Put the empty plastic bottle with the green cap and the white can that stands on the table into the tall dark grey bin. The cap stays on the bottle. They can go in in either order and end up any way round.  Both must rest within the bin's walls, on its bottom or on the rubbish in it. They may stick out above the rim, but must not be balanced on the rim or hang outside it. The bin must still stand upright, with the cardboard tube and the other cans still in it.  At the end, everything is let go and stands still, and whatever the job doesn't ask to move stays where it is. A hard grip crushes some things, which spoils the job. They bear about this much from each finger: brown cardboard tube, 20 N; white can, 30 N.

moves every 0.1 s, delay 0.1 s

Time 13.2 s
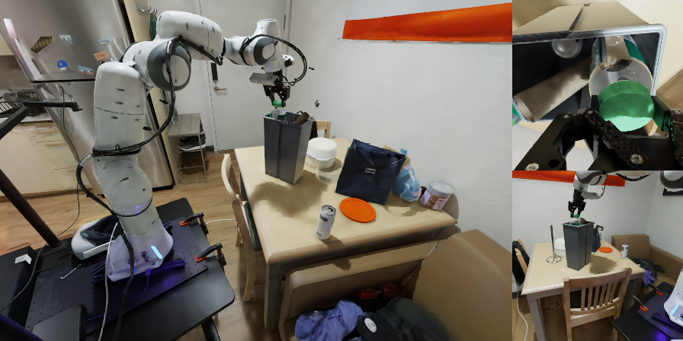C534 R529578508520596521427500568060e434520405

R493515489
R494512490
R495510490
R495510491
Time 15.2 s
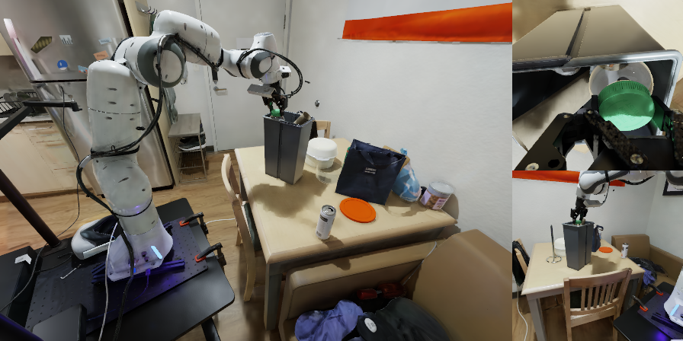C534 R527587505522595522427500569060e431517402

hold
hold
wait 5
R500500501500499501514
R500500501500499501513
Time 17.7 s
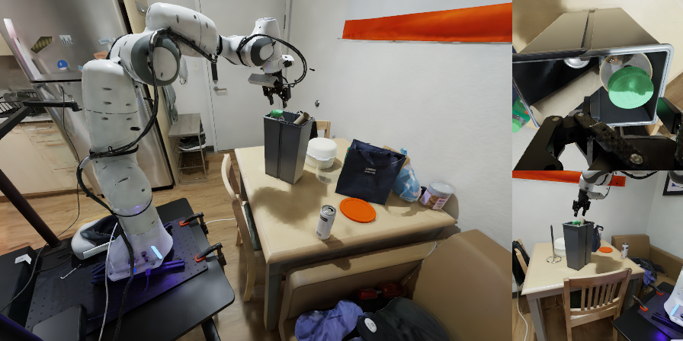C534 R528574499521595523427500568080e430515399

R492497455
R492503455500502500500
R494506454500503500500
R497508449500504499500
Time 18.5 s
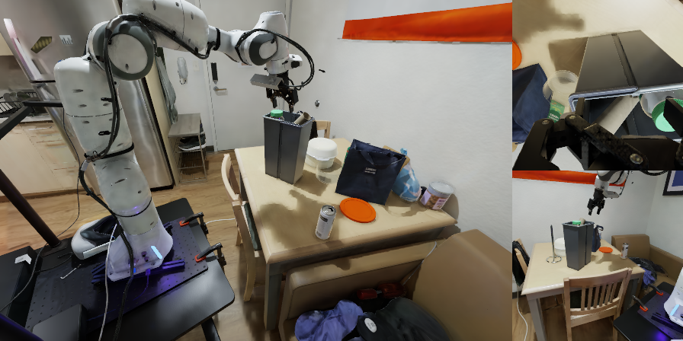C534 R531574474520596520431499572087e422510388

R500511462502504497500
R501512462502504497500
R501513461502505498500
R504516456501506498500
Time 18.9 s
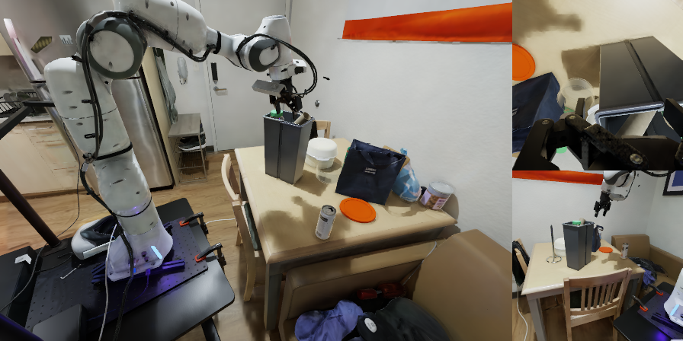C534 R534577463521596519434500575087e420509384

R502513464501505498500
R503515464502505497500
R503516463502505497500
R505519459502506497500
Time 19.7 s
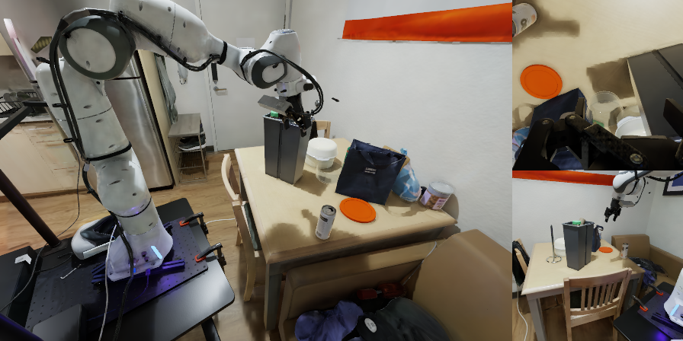C534 R541587441523596517442500582087e418508379

R503516468501505497500
R504517468501505497500
R505519467501506497500
R508522463501506497500
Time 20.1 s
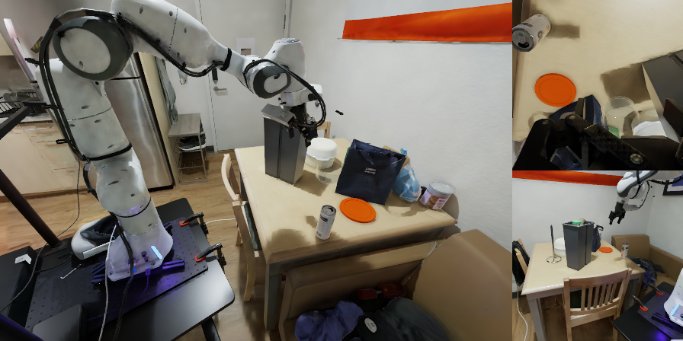C534 R544592431524596515447500585087e418508378

R506518470501505498500
R507521470501505498500
R510523470501505497500
R513527467501506497500
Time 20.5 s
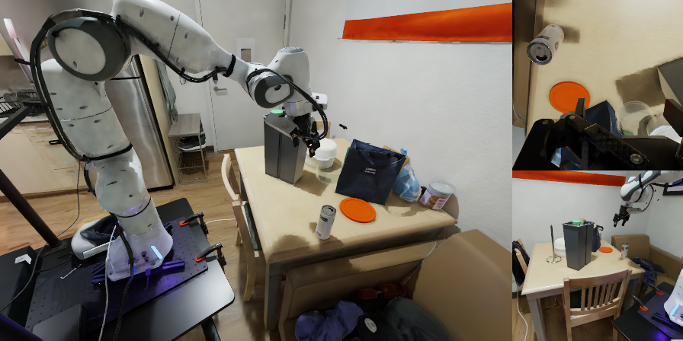C534 R547597421525596514452500588087e419508377

R510524474501505497500
R511525473501505498500
R512526473501505498500
R515529468501506498500
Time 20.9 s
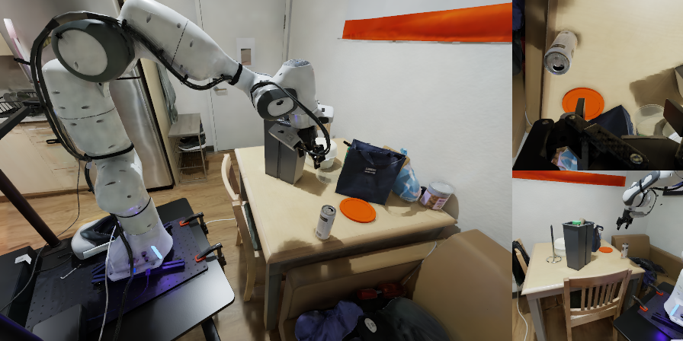C534 R551604412526596513457500590087e422509377

R512524474501504497500
R513526474500504497500
R513527474500504497500
R515530471500505498500
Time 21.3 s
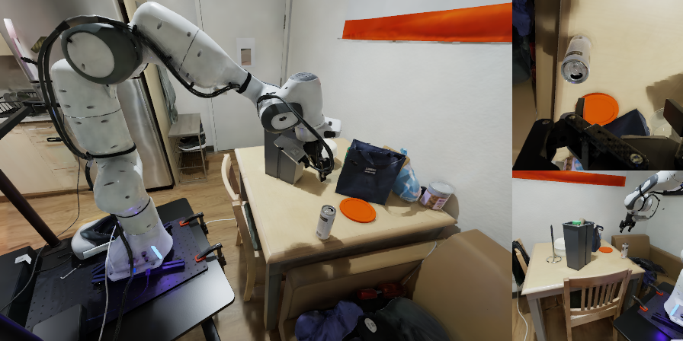C534 R555610404526596512461499592087e427510378

R512525476500504498500
R514527477500504498500
R515525480500504497500
R516525481500503497500
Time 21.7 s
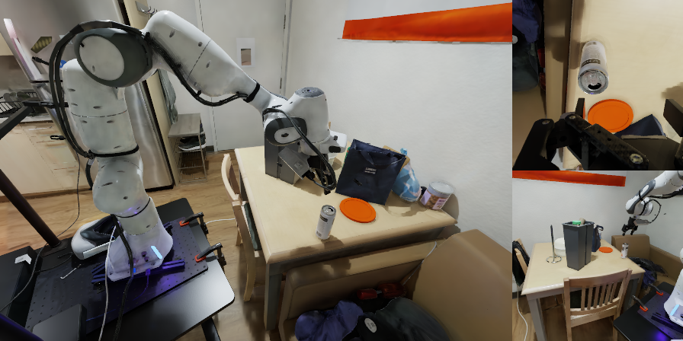C534 R558618396526596511465499594087e432512379

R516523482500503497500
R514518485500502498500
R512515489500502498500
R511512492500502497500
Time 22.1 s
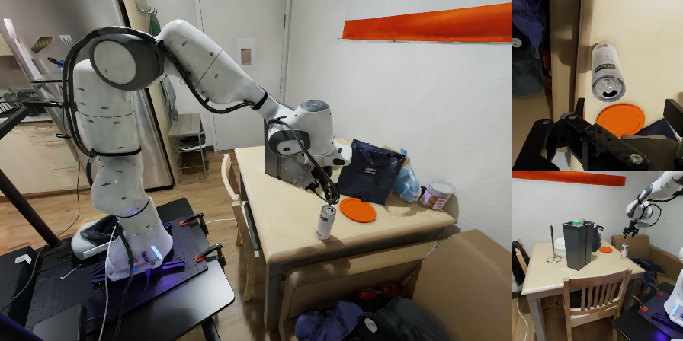C534 R561625391527596510467499594087e436514380

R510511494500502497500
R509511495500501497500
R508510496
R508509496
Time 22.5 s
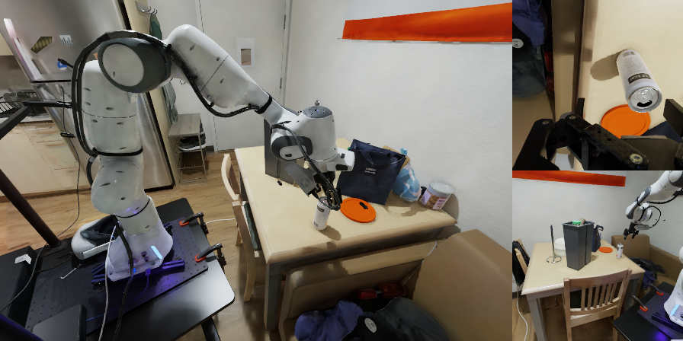C534 R563628389527596510468499595087e439516381

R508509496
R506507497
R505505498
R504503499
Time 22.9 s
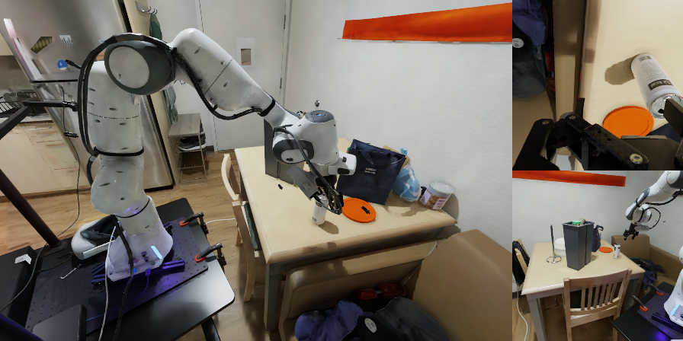C534 R565630388527596510468499595087e441517381

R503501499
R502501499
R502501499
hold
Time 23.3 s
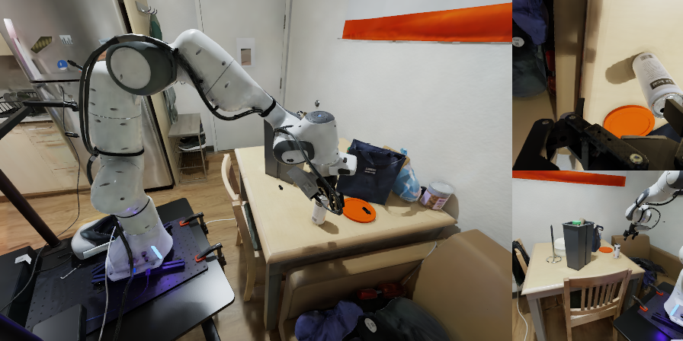C534 R566630388528596510468499595087e442517381

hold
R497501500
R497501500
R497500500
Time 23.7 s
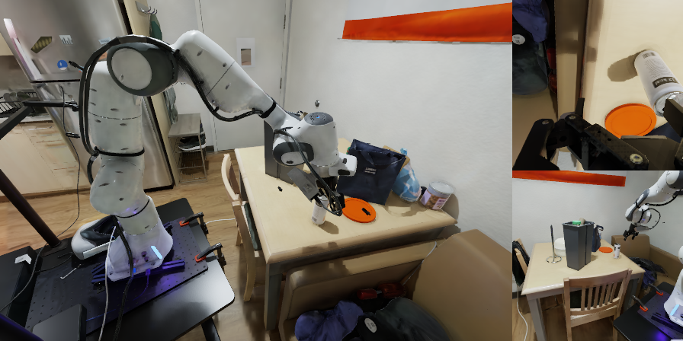C534 R566631388529595510469500595087e442517381

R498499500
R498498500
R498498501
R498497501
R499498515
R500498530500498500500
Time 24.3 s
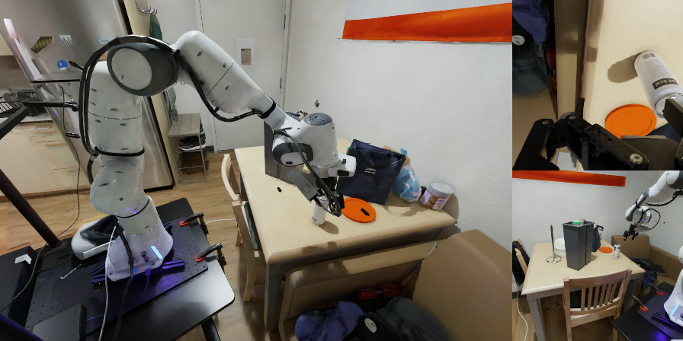C534 R566631388529595510468500595087e442517381

R502499543500497500500
R504500550500496500500
R505501540
R509510535498498500500
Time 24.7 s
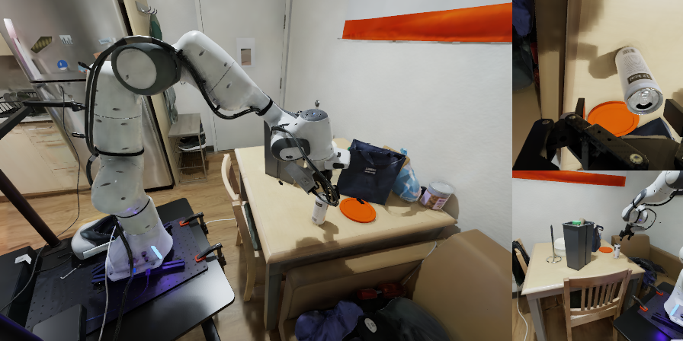C534 R565631402529595513463498593087e442518384

R513521531498498500500
R514522523
R517533516
R519541510
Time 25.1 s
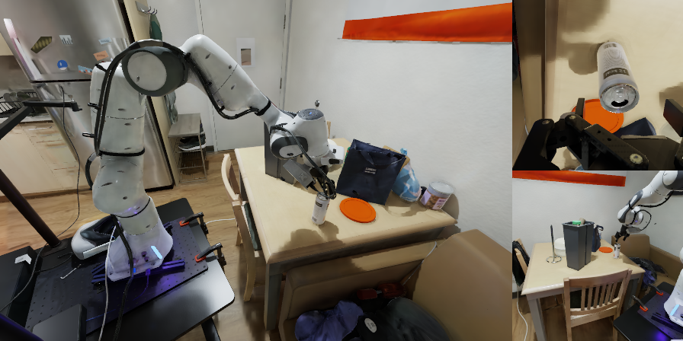C534 R565635410528595514459499591087e445520386

R518537506
R517536505
R517532505
R515522504
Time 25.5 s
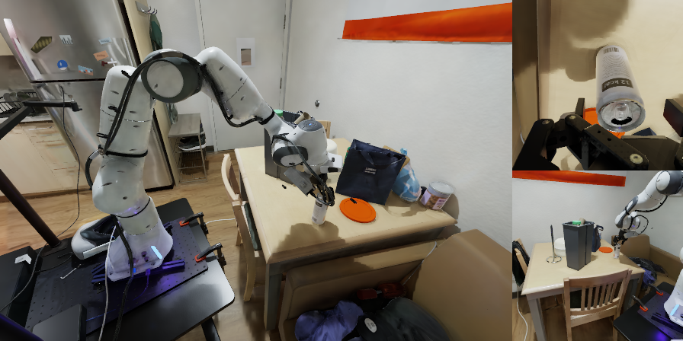C534 R567644411528595512460500592087e450523389

R513514503
R512507502
R511503502
R508503502
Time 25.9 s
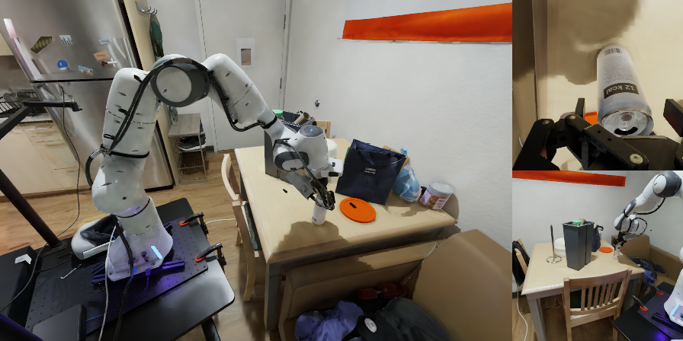C534 R569648411529595512461500592087e453526390

R505503502
R501503501500500501469
R500502500500500501469
R498500500500500501471
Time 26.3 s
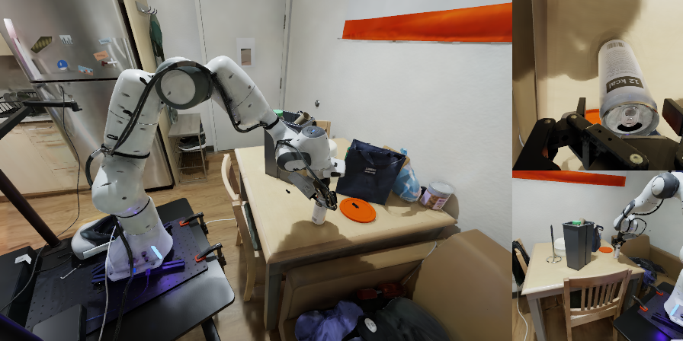C534 R571649412529595512461500592076e454527390

R498499500500500501481
R497499500500500501490
R497499500
R497499500
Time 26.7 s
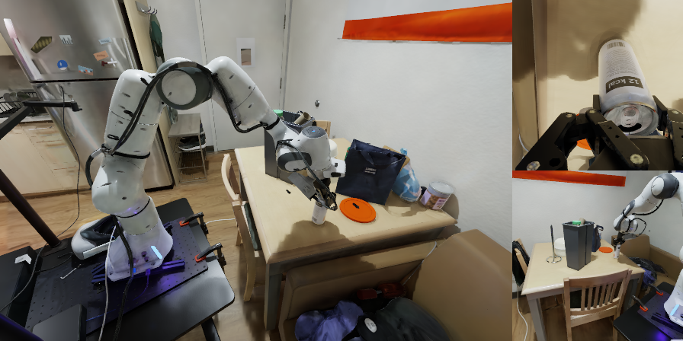C534 R571649412529595512461500592057e454527390

R497499500
R497499500
R497499499
R498499499
R498499499
R497488500
R497477500
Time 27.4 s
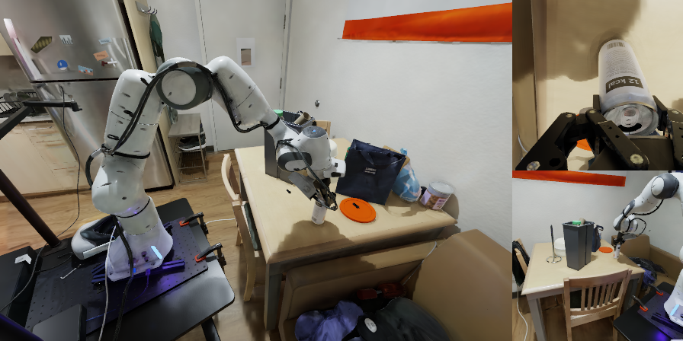C534 R571649412528595512461500592057e454527390

R494456502
R492439503499499500500
R486427506499498499500
R482422508499497499500
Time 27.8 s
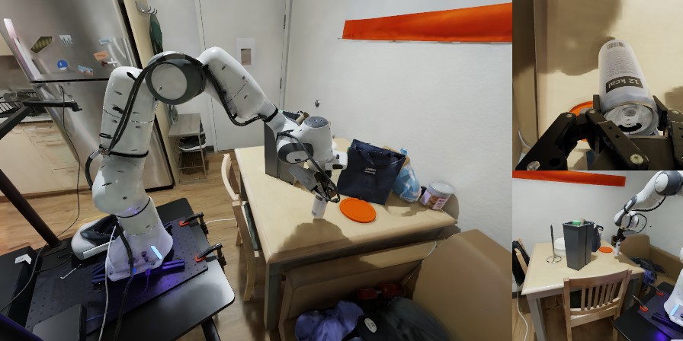C534 R570639413527595513460498592057e449523389

R477423510498496499500
R473426511498495499500
R471430514498494499500
R469432516498494499500
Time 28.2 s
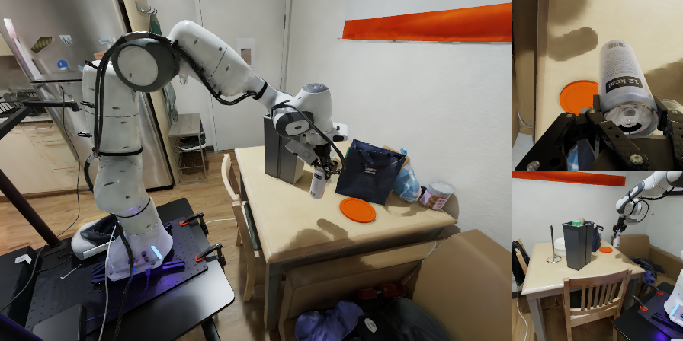C534 R565615418527595515456498590057e438515385

R469434518498494499500
R470435521498493499500
R471436525498493499500
R473437529498493498500
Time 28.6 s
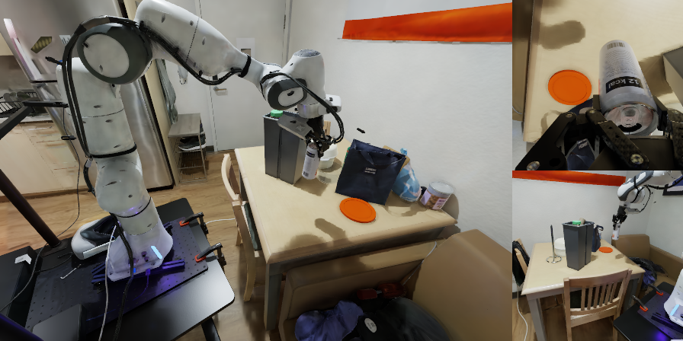C534 R556595425525595518449498586057e426511381

R475438533498493498500
R477440536498493498500
R480443541498493498500
R482446544497493498500
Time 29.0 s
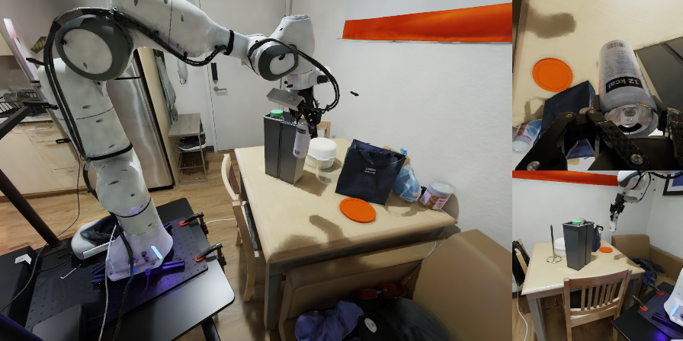C534 R546576435523595520441497581057e419508379

R486451549497493498500
R489454554497493498500
R496464552498494498500
R503473550498496498500
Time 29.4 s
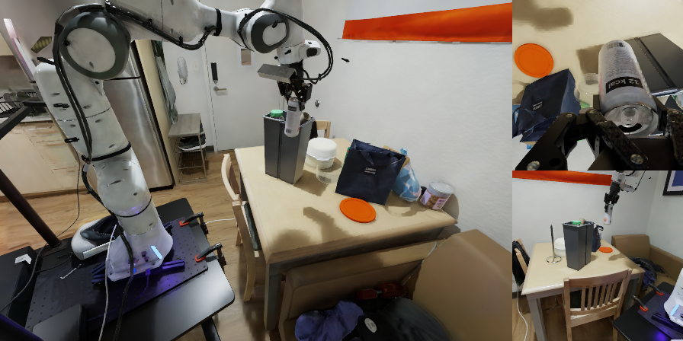C534 R538560450521595522434497575057e418508380

R509480548497497498500
R513489535497498498500
R515492537497499498500
R516494541498499498500
